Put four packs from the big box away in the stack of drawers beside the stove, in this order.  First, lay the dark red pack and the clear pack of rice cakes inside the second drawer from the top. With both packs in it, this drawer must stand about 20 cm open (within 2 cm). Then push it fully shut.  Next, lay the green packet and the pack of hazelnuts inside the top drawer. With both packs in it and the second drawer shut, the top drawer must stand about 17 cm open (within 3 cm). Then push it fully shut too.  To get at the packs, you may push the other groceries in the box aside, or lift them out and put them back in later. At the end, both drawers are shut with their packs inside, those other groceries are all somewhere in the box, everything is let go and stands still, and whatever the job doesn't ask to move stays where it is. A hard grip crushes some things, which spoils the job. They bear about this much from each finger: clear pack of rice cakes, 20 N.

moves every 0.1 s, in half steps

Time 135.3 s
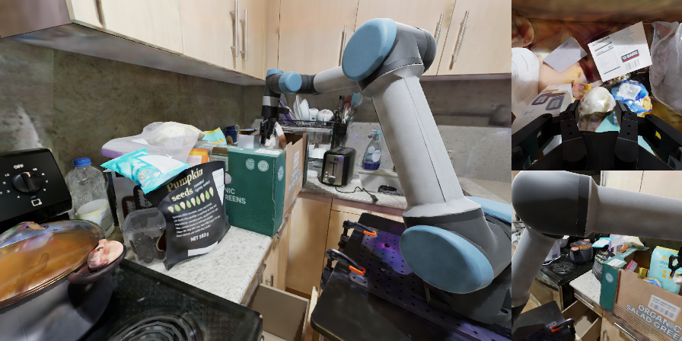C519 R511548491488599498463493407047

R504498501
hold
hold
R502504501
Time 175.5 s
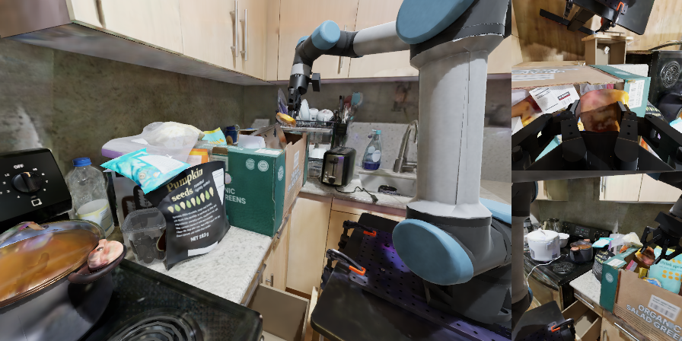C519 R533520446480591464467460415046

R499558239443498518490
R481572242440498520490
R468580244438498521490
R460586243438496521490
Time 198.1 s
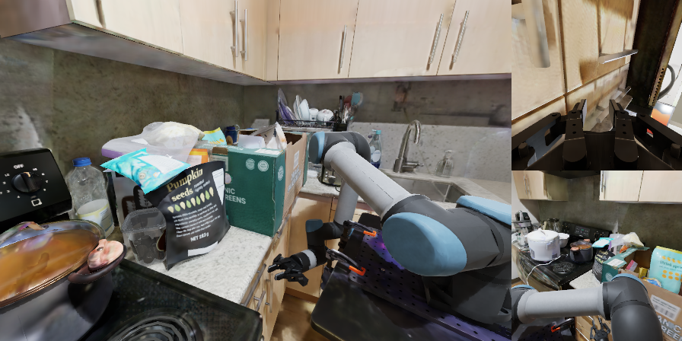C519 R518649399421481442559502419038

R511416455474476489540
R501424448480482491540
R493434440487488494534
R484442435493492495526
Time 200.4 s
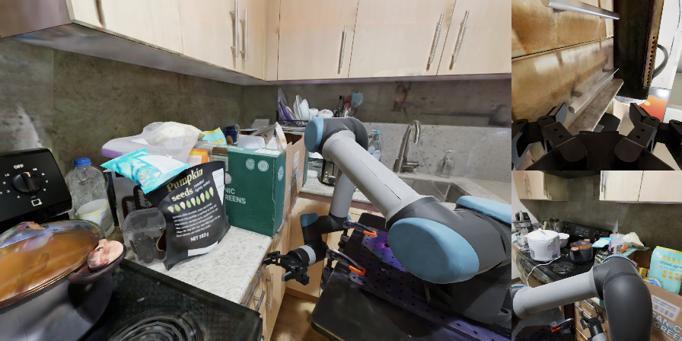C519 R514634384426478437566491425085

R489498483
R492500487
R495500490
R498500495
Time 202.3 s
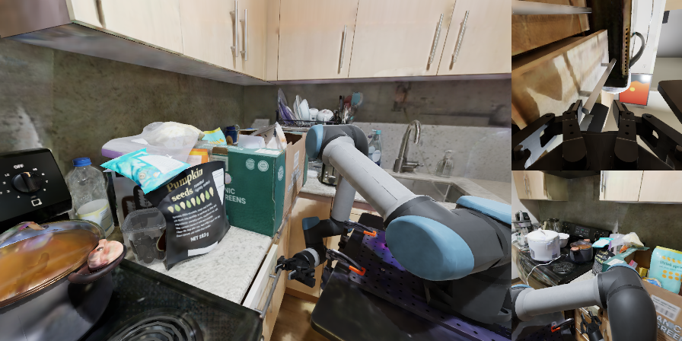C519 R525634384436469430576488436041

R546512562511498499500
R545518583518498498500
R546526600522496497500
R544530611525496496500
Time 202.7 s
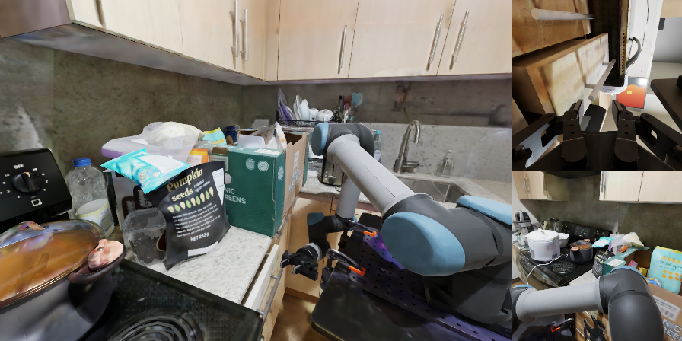C519 R530636392437473427577491437040

R514544600528496493500
R485554586530498491500
R454564567534500488500
R434570551536502487500
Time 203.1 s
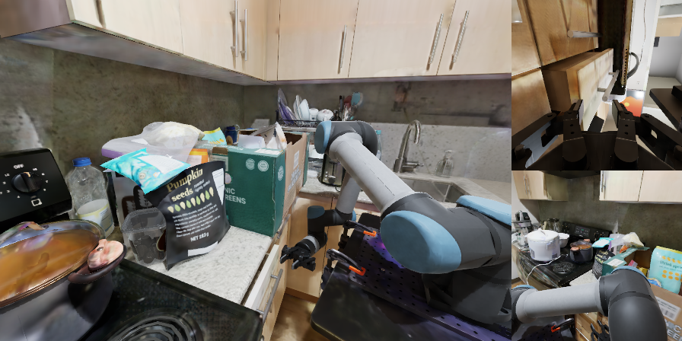C519 R529641402437484424578496437040

R435556522529502489500
R443540499522502493500
R456524481512500496500
R465514467507500498500
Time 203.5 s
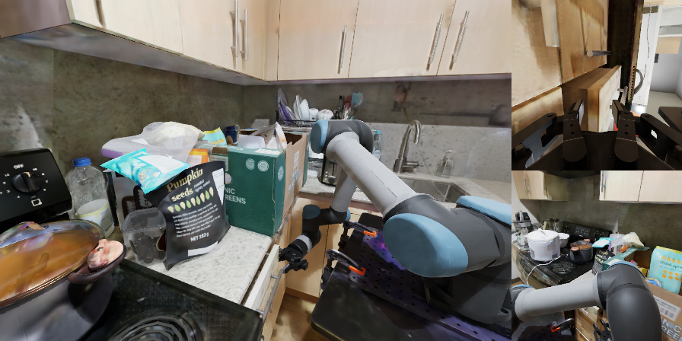C519 R522647402436494423577499436040

R480506466
R490504467
R502502475
R511502481
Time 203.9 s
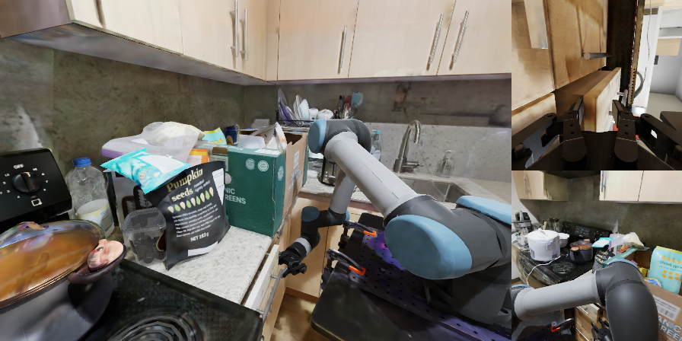C519 R521648398436494423577500436040

R518500485500496500500
R526500486
R537500485500490500500
R548500485500486500500
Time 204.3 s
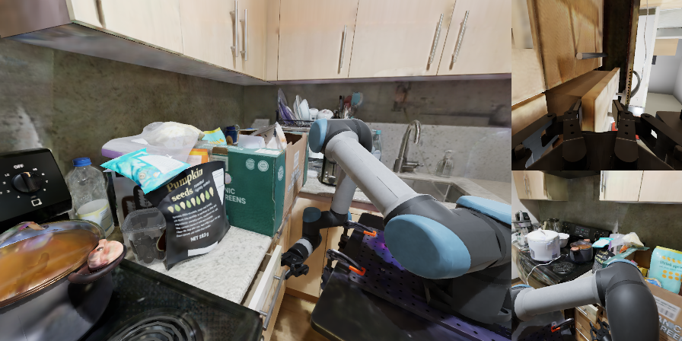C519 R523648396438494422578500438040

R556500484500482500500
R565500482500478500500
R570500482500474500500
R572500481500472500500
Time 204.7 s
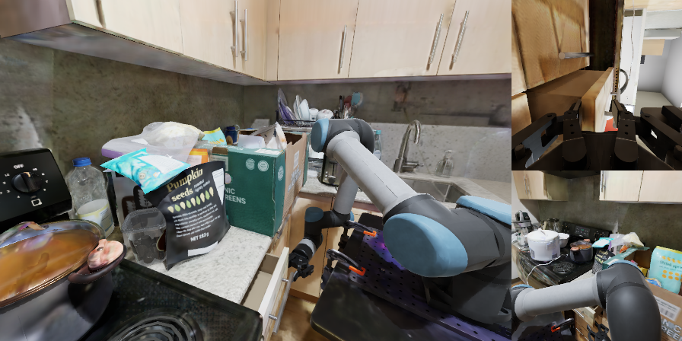C519 R530648394445494417583500445040

R574500481500470500495
R575502484500466500495
R572502487502466501490
R569502490502466501490
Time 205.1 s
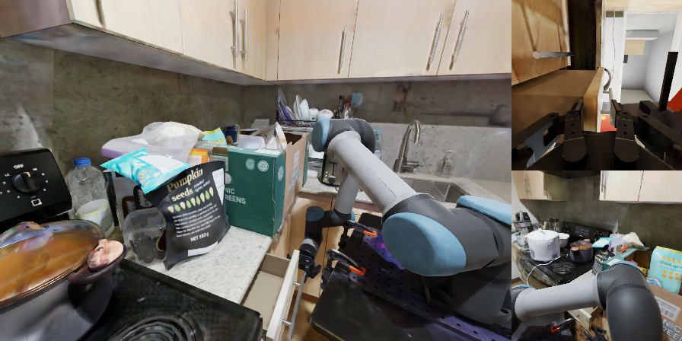C519 R538647391457494410590500457035

R561502489500470500494
R554502491501476498495
R540502495501482498500
R527502496501490498500
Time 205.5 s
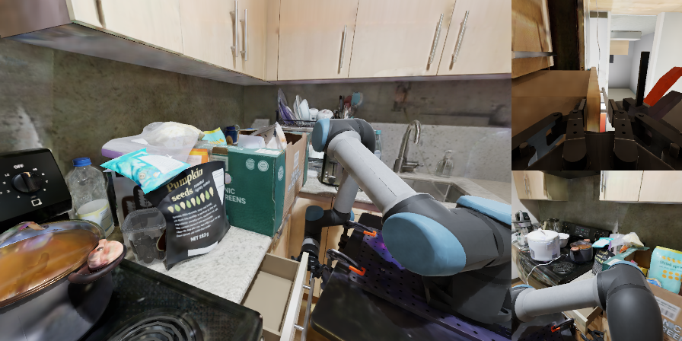C519 R545647390467494406594500467030

R517502500
R510502501
R508502503
R505502504
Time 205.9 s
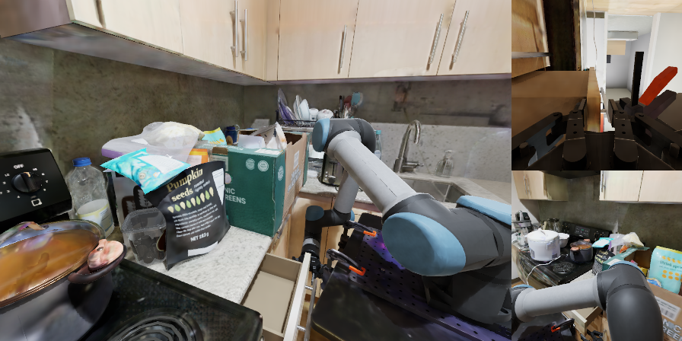C519 R546647389468494405595500468030

R503502503
R503502503
hold
hold
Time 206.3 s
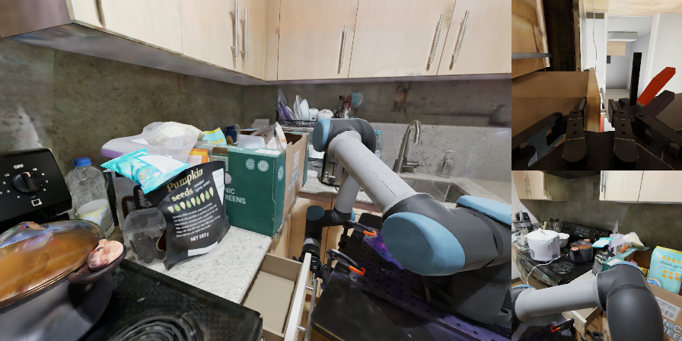C519 R546648390468495405595500468030

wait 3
R505500523
R512500546
R514490568499500497500
R516480582498500495500
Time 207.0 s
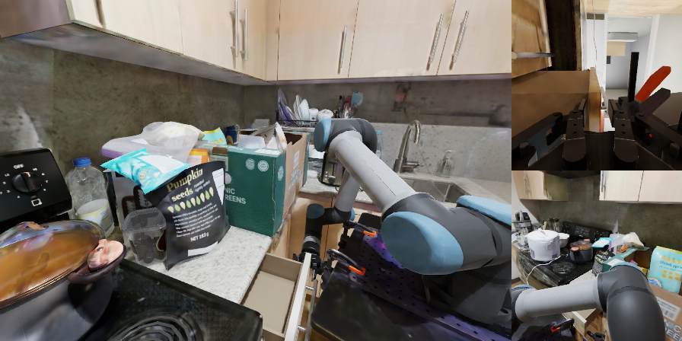C519 R548647395468495405595500468030

R503436571495502479500
R489392557492502463500
R476354545490504450500
R467328535486504442500
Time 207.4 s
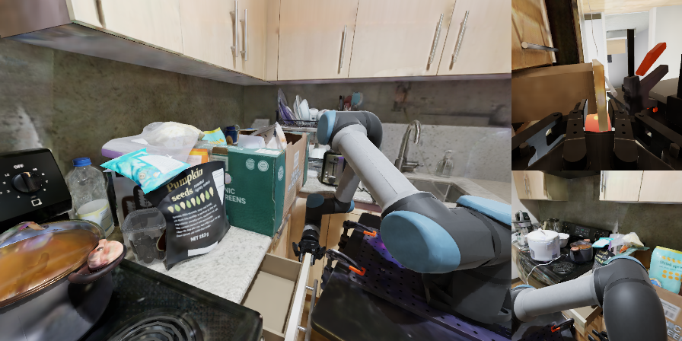C519 R547637402467497406594487467030

R459314513484504431500
R454308493481504421500
R448304461475506407509
R444304434470506397509
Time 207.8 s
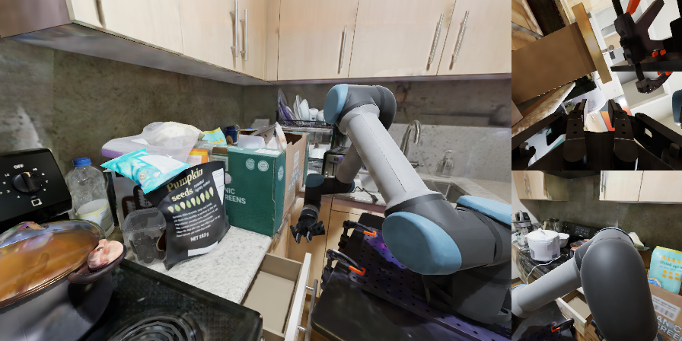C519 R542614403464501407584455468030

R441304412467508387515
R440304399465508382515
R440306391463508379514
R442306387461508379512
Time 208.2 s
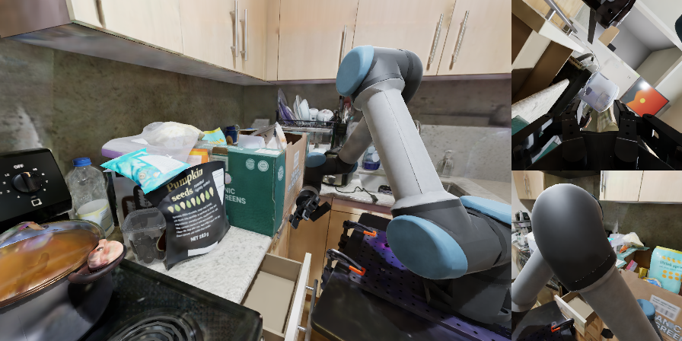C519 R535590392463505407551418475044

R447308384481512390509
R450310381499514400508
R456314381524516413500
R463318381542516421500
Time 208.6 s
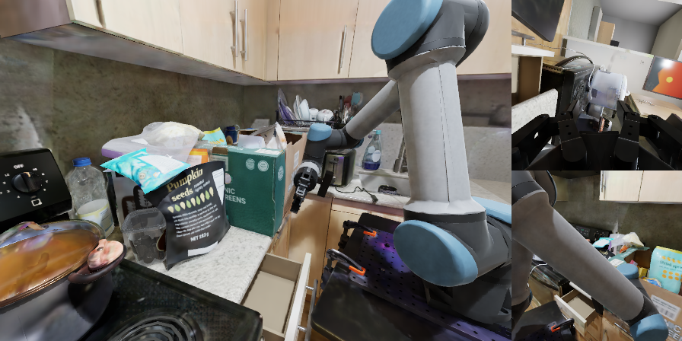C519 R529567379463520409510404475052

R476324424557514433500
R485328465564514442500
R501348547564512455500
R512366618563510465500
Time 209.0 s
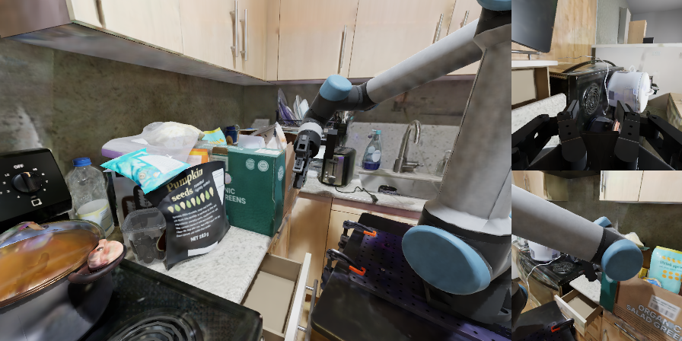C519 R527547375468550420484414452052

R523382673560508474500
R529396709556506479500
R533402729555504481500
R536406739553504482500
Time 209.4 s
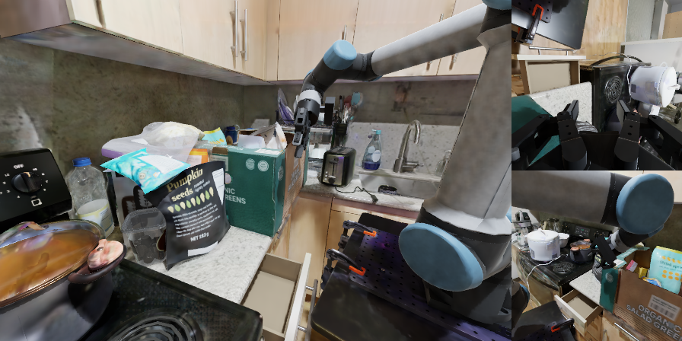C519 R530534398472571435475430434052

R535410743553504482500
R533414746553504482500
R513432750553504482500
R495448754554504485500
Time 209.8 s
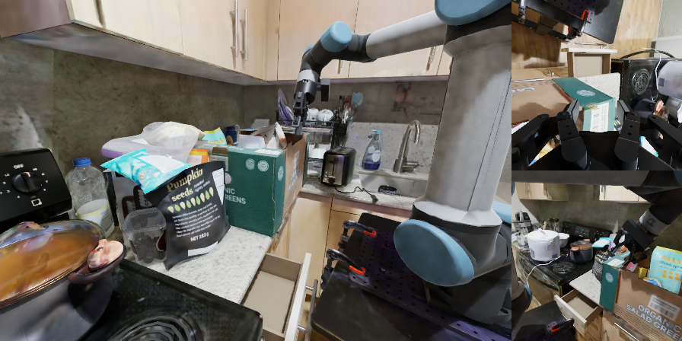C519 R534523427477585453469448420052

R459480748551504486500
R428508744549502487500
R404532736546502488500
R385548729546502488500
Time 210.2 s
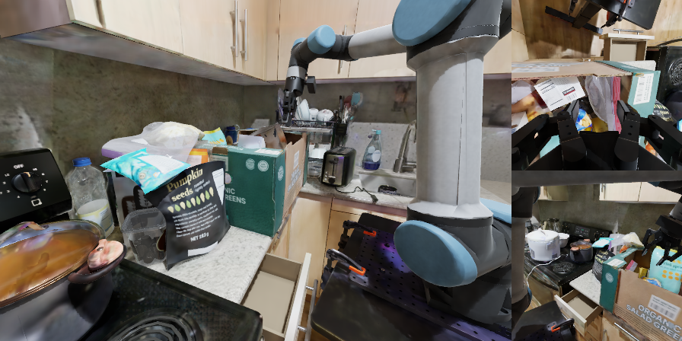C519 R528523457482595473465468412052

R375566721546502488500
R369580713546502488500
R380602676537502485500
R391622638527504482500
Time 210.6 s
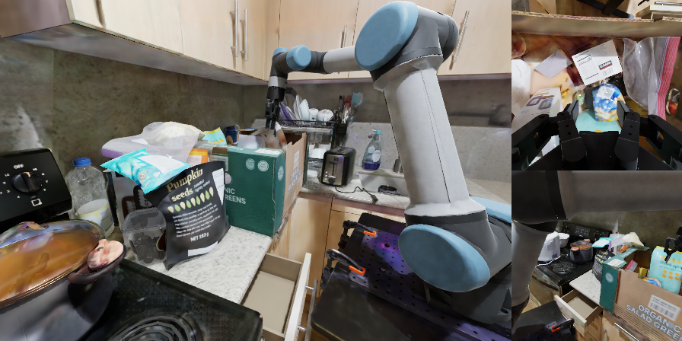C519 R514531482487599491463487408052

R406642595518506479500
R419656563512508477500
R426664542508508477500
R430670531506508477500
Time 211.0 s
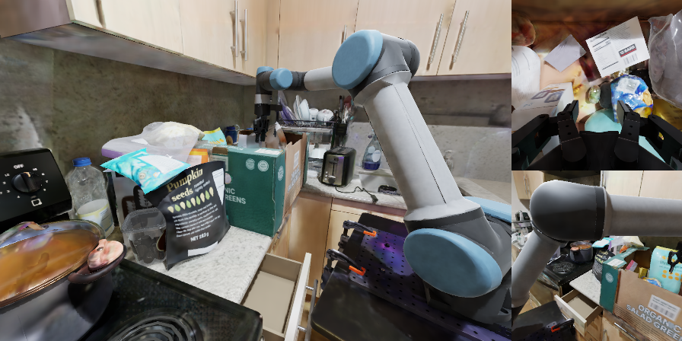C519 R504548492496600498459496409052

R432672525504508476500
R433674523504508476500
R448634516502506482500
R463594508502504488500
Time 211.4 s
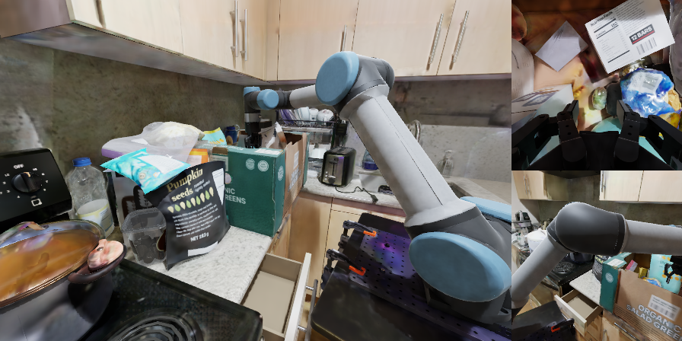C519 R497567495505600500456502410052

R476558502501502492500
R485532499
R488520498
R491512497
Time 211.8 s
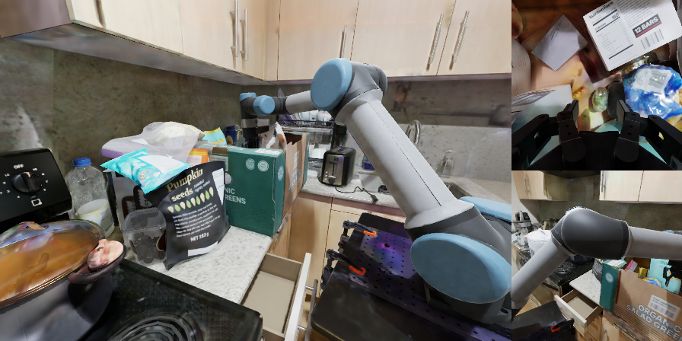C519 R496572496508600500455504411052

R492510497
R494506498
R497502497
hold
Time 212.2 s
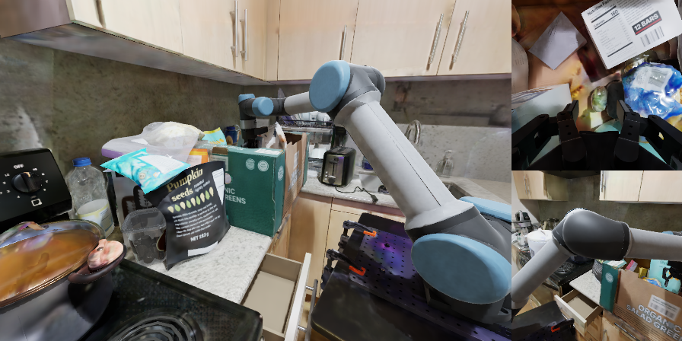C519 R495573496508600500456504410052

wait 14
R495528507496502501500
R490554511493502502500
R485580514489504501500
R480600516487504500500
